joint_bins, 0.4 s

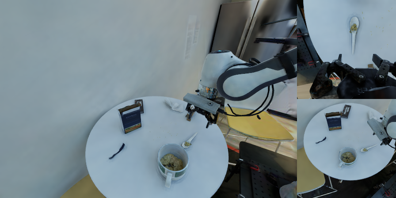R joints -2 -12 -5 -142 3 131 94, 454 -43 92, 3 7 -100, 97 -25 1, 88. Camera 427 467 532, 45 -71 -53, -86 -51 -3

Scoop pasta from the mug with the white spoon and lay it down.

129 128 127 128 128 128 128 255
